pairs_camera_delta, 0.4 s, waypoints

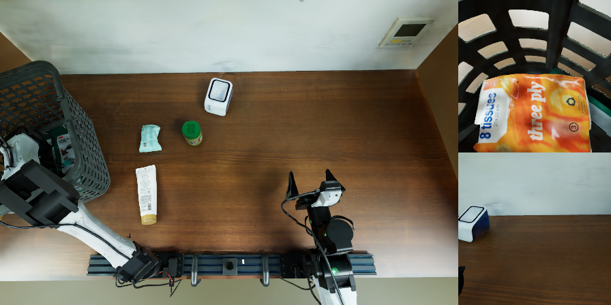R 231 65 695, -10 -90 43, 99 -7 8, 100. L -585 142 810, -21 79 58, -88 -42 24, 67. Camera 860, -2 -37 -93

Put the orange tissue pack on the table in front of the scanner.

R: position x=+0 y=+0 z=+0 rotation rx=+0.1 ry=-0.1 rz=+0.0 | L: position x=+0 y=-4 z=-12 rotation rx=-0.1 ry=+0.0 rz=+0.1 grip=-41
